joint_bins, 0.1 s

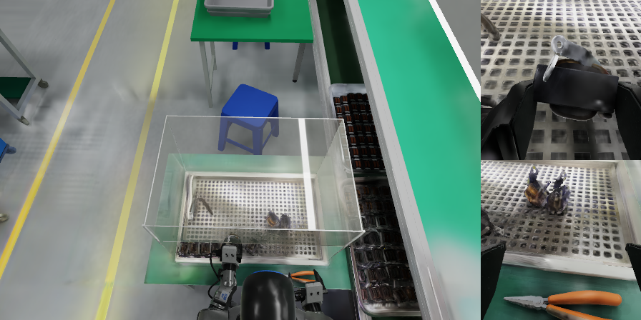R joints 50 -13 12 -44 7 -3 5, 158 -139 128, 94 15 -32, 15 -99 -2, 82. L joints 6 14 -19 -13 -11 8 22, 282 104 51, 95 -5 -31, -4 -100 3, 47. Camera 5 59 1163, 50 2 -87, 3 -100 -1

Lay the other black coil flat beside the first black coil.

128 128 128 128 128 128 128 255 129 125 128 134 130 119 130 106
